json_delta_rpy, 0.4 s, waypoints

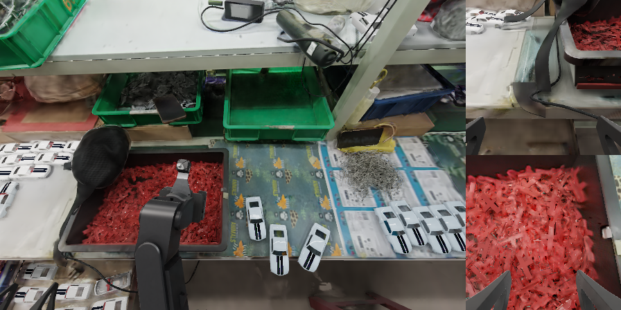R 657 -145 128, 51 -6 -86, -14 -99 -1, 58. L 447 236 78, 94 2 -35, 2 -100 -2, 99. Camera 484 -276 634, 52 3 -85, 0 -100 -4

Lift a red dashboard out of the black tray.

{"right": {"position": {"x": -4.2, "y": 10.9, "z": -25.2}, "rotation": {"roll": 0.1, "pitch": 0.2, "yaw": 11.8}, "grip": 0.59}}
